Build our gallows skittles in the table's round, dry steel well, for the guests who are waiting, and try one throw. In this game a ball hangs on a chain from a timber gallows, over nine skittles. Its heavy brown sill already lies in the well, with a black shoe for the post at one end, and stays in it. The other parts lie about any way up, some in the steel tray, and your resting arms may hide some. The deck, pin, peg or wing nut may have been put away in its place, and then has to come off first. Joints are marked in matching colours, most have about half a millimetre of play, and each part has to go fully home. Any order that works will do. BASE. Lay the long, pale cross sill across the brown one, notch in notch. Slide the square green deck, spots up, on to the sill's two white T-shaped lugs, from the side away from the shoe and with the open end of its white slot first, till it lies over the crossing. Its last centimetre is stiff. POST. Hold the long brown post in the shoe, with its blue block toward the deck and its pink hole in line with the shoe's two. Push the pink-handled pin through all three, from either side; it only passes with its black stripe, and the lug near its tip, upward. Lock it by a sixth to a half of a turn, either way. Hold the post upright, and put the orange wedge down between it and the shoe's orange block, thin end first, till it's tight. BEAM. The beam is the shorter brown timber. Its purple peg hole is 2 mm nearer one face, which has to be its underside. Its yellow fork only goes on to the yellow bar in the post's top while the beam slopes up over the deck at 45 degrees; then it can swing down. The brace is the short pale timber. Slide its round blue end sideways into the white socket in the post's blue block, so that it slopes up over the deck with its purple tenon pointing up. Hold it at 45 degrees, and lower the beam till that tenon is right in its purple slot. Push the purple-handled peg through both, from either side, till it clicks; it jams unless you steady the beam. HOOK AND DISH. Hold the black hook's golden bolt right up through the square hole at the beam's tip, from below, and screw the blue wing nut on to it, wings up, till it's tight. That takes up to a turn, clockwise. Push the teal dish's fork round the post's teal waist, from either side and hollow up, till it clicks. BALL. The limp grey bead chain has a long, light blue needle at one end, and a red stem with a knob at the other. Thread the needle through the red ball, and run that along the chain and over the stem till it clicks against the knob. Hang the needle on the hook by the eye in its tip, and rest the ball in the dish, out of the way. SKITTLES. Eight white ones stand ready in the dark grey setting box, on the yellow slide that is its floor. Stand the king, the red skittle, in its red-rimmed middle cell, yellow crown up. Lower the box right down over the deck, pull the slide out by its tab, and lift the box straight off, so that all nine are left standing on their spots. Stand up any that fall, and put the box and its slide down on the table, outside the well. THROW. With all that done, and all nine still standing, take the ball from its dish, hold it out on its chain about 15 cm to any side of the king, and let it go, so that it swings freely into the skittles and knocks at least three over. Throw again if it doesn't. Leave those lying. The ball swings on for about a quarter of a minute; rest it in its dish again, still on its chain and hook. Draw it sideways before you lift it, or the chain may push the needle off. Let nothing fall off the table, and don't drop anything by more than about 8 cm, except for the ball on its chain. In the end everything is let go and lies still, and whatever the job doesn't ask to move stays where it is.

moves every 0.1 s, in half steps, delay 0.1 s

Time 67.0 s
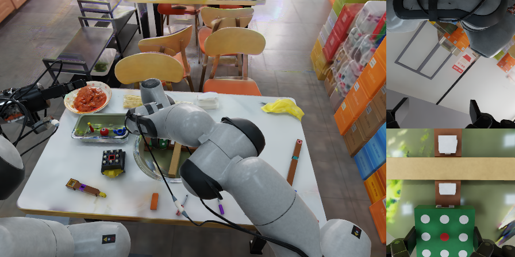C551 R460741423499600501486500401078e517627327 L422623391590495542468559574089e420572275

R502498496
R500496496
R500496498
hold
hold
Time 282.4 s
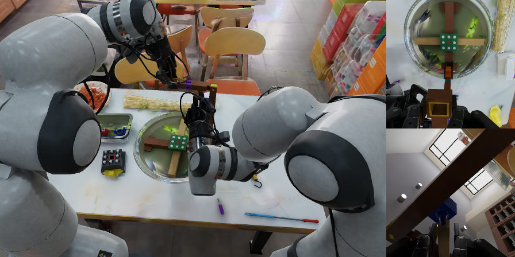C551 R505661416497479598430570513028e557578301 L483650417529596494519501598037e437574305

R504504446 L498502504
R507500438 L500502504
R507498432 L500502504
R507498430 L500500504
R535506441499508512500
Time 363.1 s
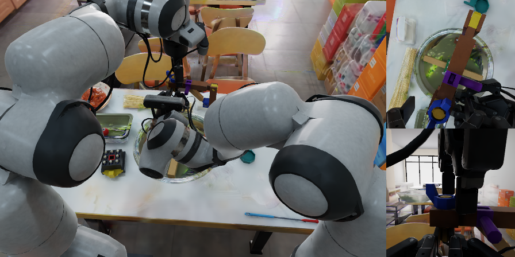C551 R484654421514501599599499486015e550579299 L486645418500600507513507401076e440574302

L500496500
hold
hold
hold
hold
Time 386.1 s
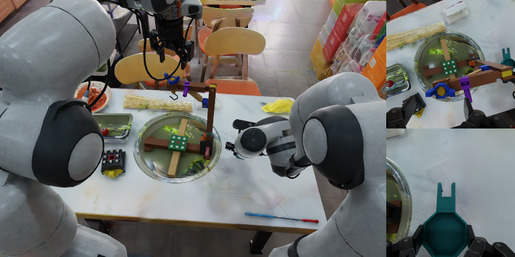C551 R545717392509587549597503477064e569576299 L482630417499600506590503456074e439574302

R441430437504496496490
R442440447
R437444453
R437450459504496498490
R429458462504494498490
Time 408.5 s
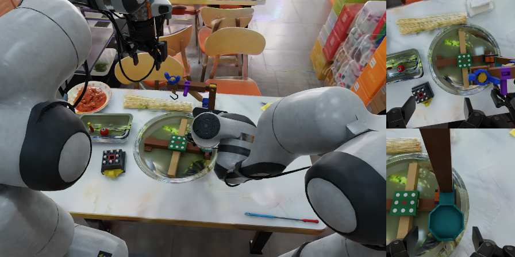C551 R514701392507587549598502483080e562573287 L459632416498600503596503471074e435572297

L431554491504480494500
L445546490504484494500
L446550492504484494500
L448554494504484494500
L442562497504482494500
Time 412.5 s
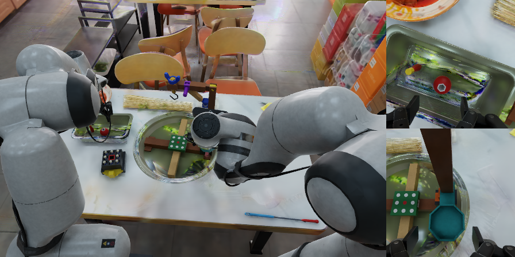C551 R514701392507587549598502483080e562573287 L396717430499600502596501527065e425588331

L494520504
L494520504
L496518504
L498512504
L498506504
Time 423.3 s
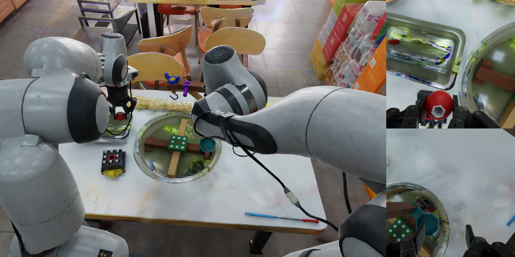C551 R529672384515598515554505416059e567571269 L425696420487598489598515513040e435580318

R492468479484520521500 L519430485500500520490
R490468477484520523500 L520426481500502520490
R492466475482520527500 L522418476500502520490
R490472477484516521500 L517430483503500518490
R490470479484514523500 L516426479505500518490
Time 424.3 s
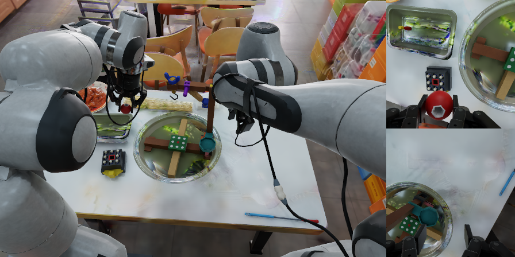C551 R535663381494600503530505405059e570571265 L436673407476596487597525505040e434574302

R484464477485510533500 L515424457509502513490
R486470479488508527500 L511436467509500513490
R485468481490508529500 L513436461511500509490
R483466481490508531500 L517438457512502505490
R484464479489508535500 L522436450512504503490
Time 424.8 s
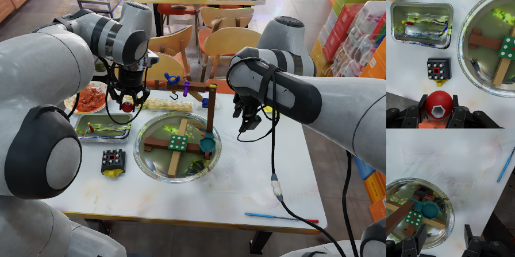C551 R537659379480598501520505402059e572571262 L441662398475596489597525501040e432572292

R484470479492504529500 L517446461510502503490
R486470479494504532500 L528450456510502497490
R482470476493506534500 L538454453509504491490
R484470475493506538500 L550454446509504485490
R484476477494504532500 L539460459507504489490
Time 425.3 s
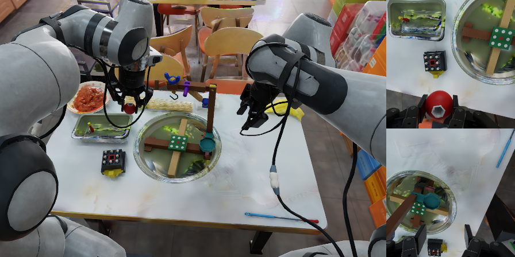C551 R539655378465594500511504401059e574572260 L448655389480598493598519498040e428571280

R484474477495504532500 L545462459507506485490
R482472476497504534500 L555466460508508481490
R482468475497506538500 L568468457506510474490
R482474476499502532500 L553474468507508483490
R484472477499502534500 L556476474508508481490
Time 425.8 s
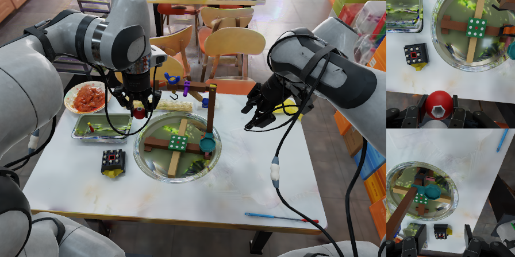C551 R541651377451587502504504400059e576572257 L459650379494600494600505493040e424572271

R482470476501504536500 L566478477508508477490
R484466477501504542500 L580478478508508471490
R484470479501502532500 L557482488510504479490
R484470479503502534500 L561482493510504479490
R481466480505502537500 L569480493510504475490
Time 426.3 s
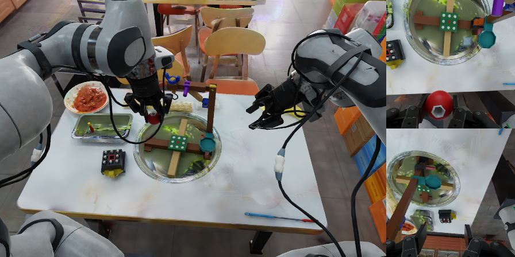C551 R543649375438578505498505400059e578573253 L471648372510599494599490487040e421573265

R481464480505504541500 L585480493508506471490
R483468483505502533500 L562482499508504479490
R485468483505502533500 L564482501508502477490
R483464483507502535500 L572482506508502475490
R483462483509504541500 L586480505508502469490
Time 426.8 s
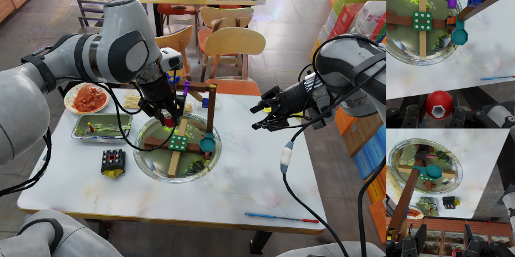C551 R544646373426567509493506400059e580574250 L485646369526596494595473483040e418574263

R485466485507502535500 L566482507508500477490
R487466485509502535500 L567482509508500477490
R487462487511504535500 L573480512508500475490
R487458487513504539500 L587480513506500470490
R487462487511502533500 L569482513506498476490
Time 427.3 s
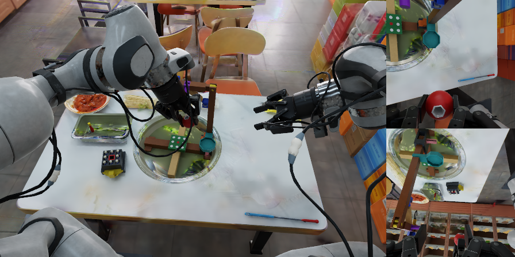C551 R545644372416553515487508401059e582575248 L500645367543590495588457480040e417574264

R489460487511504533500 L573486520506498476490
R489458489513504535500 L580484526506498476490
R491456489515506539500 L592484531506498472490
R491460489513504533500 L574490532506498480490
R491462491514504531500 L575494538504496480490
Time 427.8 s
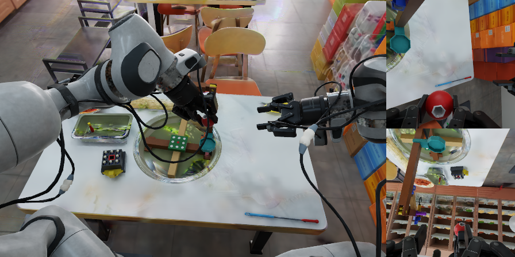C551 R547642370409537521482510402059e584576245 L516642367559581496578442479040e416574267

R489460493514504531500 L575496542503496482490
R486460495516504531500 L575494542504494480490
R488462495514504529500 L569496542503496484490
R488462497514504525500 L559496539505496486490
R488464499510504521500 L543494536505496492490
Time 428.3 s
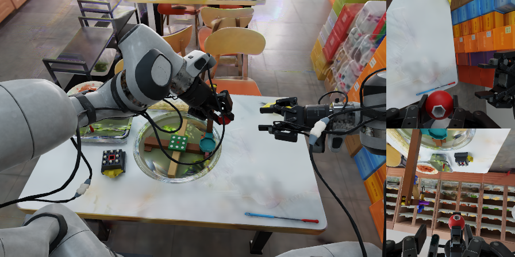C551 R547641369406525524478512403059e586577244 L526642369568574497572433479040e417573270

R478466502509502515500 L529494534504496496490
R472468504509500513500 L520492532
R467468507509500511500 L516490531
R463470509507500511500 L514490531
R461472511507500509500 L514490529
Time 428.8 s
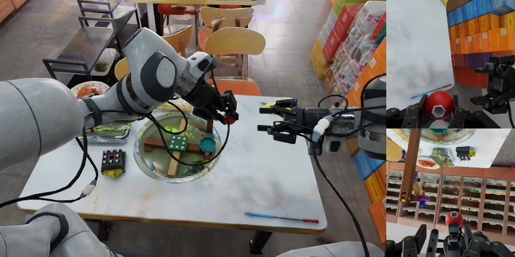C551 R545640369406521525477512403059e586577244 L528642370569572499571432479040e419572273

R461474511508500507500 L514492525
R463476513508502507500 L513496519
R471476514508502507500 L509500513
R477476512508502507500 L504500506
R481476511508502507500
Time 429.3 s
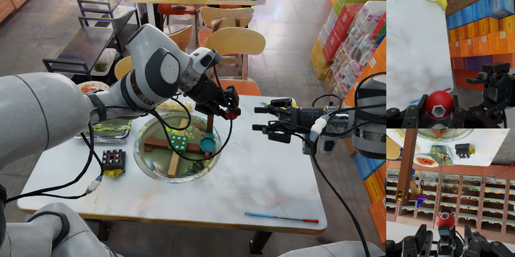C551 R543640369405521525477512403059e586577245 L530642373569573500571433479040e420572274

R483476511508502507500 L496498498
R483476511508502507500 L496498494
R485480509506502504500 L496498494
R490486505 L496498494
R494492502 L496498494
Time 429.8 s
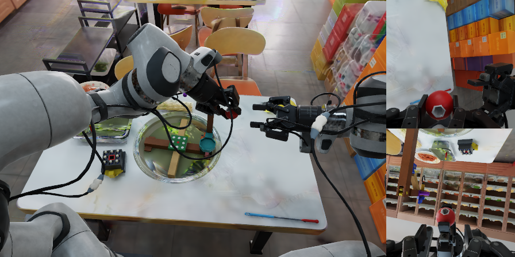C551 R541637371405518526476514404059e586577244 L530642374569573500571433479040e421572275

R498496498 L496498494
L496498494
L496498494
L496498494
L496498494
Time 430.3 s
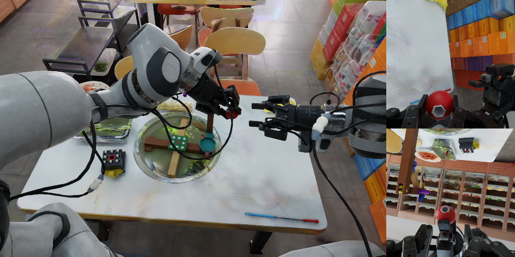C551 R540637370405517526476515404059e586577244 L530641374569573500571433479040e421572275

L496500494
L496502494
L496502494
L498502496
hold
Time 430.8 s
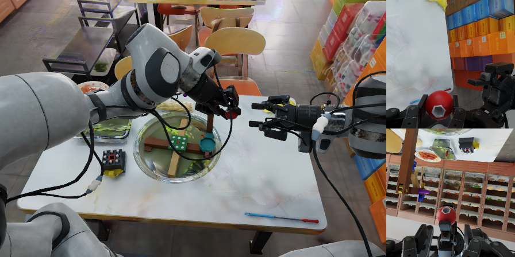C551 R540637370405517526476515404059e586577244 L530641373569572500571433479040e420572274

hold
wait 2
R482506505
R461512509498502498500
R461512509
R451514508
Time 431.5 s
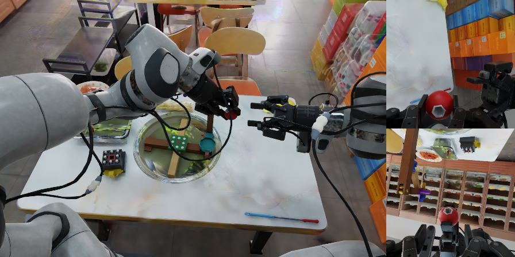C551 R537638372406518528475514404059e586577244 L529641373569572500571433479040e420572274

R453510508
R455508511
R459508511
R467508509
R471508508
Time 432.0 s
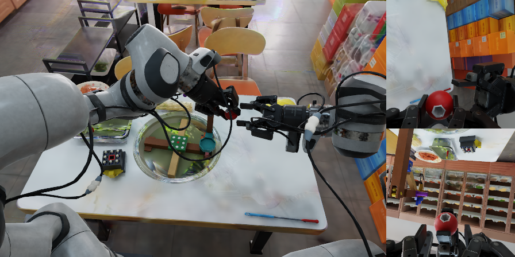C551 R531639373406518528474514404059e586577245 L529641373569572500571432479040e420572274

R475510510
R473510510
R473510510
R471512512
R475512512
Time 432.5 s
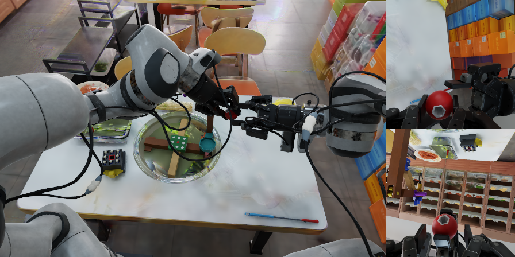C551 R528639373406518528474514404059e586577245 L530641373569572500571432479040e420572274

R481512511
R485512509
R489512509
R489512509
R489512509
R491510509
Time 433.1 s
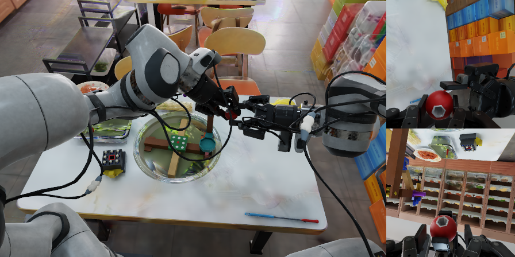C551 R526639373406518528474514404059e586576246 L530641373569572500571432479040e420572274

R493508509
R497502510
R501496508
R502492506
R502494504
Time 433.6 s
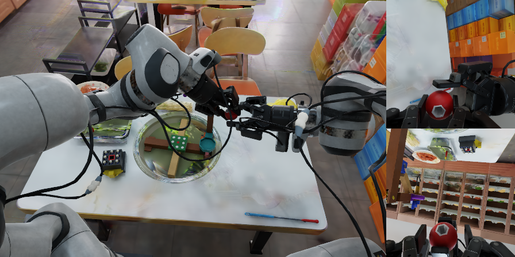C551 R525641375406519527475514404059e586576248 L530641373569572500571432479040e420572274

R500496500
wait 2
R500500496
R500500496
R500500496
R500500496
R500500496
R500500496
R500500496
R500500496
R500500496
R500500496
R500500496498500500460
R500500496498500500460
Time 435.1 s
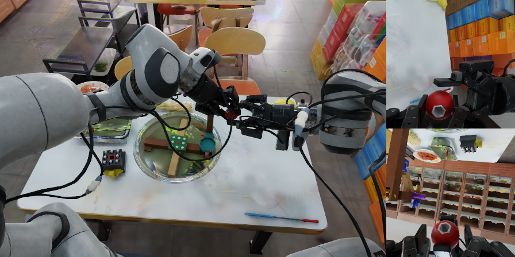C551 R525640375406519527475514404058e585576248 L530641373569572500571432479040e420572274

R500500496498500500460
R500500496500500500460
R500500496500500500460
R500500496500500500460
hold
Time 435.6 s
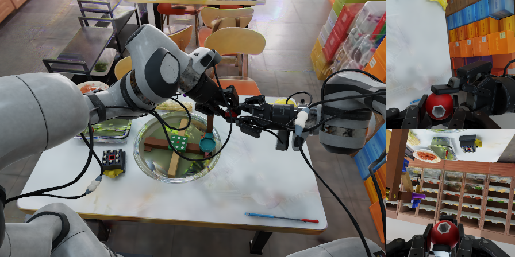C551 R525640375406519527475514404040e585576248 L530641373569573500571433479040e420572274

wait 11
L500500502500500500516
L500500502500500500516
L498500502500500500516
L498502502500500500511
L498504500
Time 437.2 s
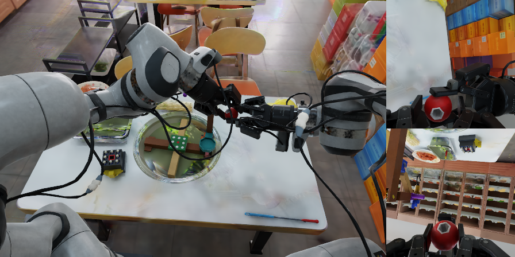C551 R525641374405518527475514404040e586576248 L530641373569572500571433479056e420572274

R504496504 L498504498
R504498504 L498504496
R504500504 L498502496
R504500504 L498502496
R504500506 L498502496
R504500506 L498502496
R504500506 L486490497
R502500506 L476478498
R502500506 L464464497
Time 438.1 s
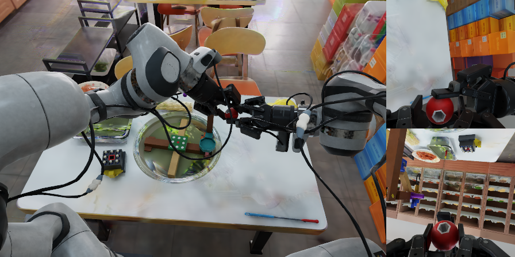C551 R525640374405518527475514404040e586576247 L529641373568573499571433479056e420572274

R502500504 L458452497
R502500504 L454444494
L454442492
R521498508507496489490 L467454489
R541494511514492475490 L479468490
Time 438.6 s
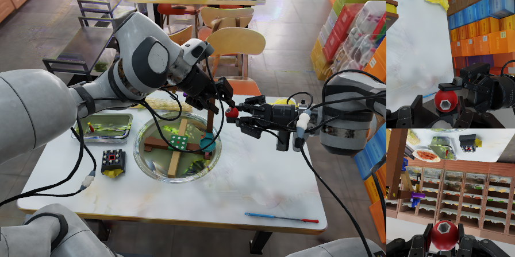C551 R527640374406521526477517404040e585576247 L522634374568573499571433478056e418573271

R559484519521488466490 L489480489
R568474525525486462490 L495488492
R566466527527484462490 L495490492
R562464529527482462490 L495490492
R556464528527482462490 L495490492
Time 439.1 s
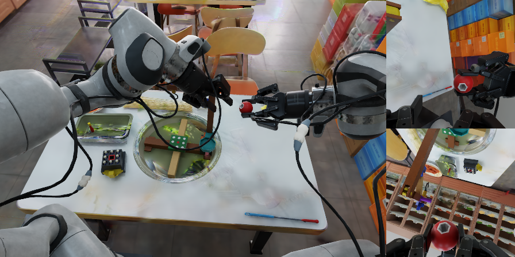C551 R539636378411539524489534406040e584576246 L522634374568573499571433479056e417573270

R554464530527480462490 L497490492
R548468530527478460490 L498494494
R544470532527478458490 L500498494
R536474531527476458490 L500502496
R532478531527476458490 L502506496
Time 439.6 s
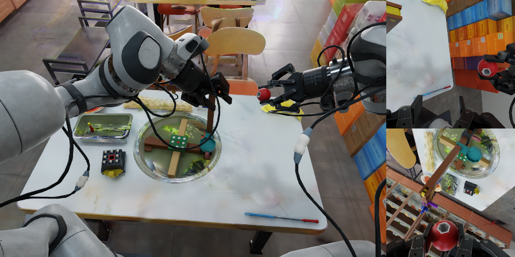C551 R550627382422557526508549413040e583576246 L521632373569573500571433479056e416573269

R516490523520480470490 L502504498
R514496521520480470490
R514500521520480470490
R513504519516482473490
R512502521518484471490
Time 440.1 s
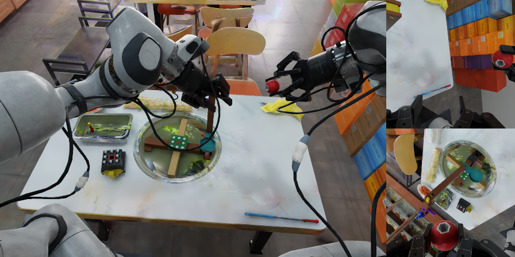C551 R555623384433569527525556421040e582575247 L521632373569573499571433479056e416573269

R510504521518482469490
R508506521518484471490
R507508519521482468490
R509512517525480464490
R507516513527478460490
